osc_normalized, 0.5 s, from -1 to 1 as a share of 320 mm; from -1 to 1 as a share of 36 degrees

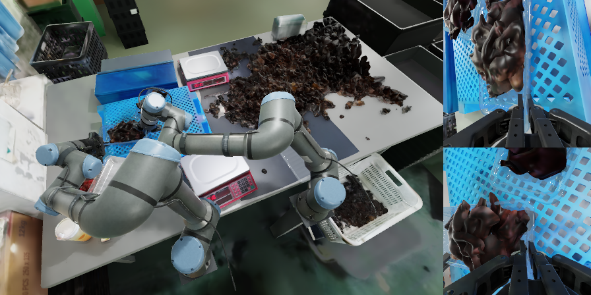R 605 341 198, 32 33 -89, -21 -89 -41, 7. L 607 535 195, 54 -32 -78, -78 17 -61, 7. Camera -90 207 1055, 47 -19 -86, -37 -93 0

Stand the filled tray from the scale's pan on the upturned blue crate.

[-0.003, -0.003, -0.002, 0.007, -0.001, 0.003, 0.63, -0.007, 0.003, -0.005, -0.009, 0.006, 0.002, 0.64]
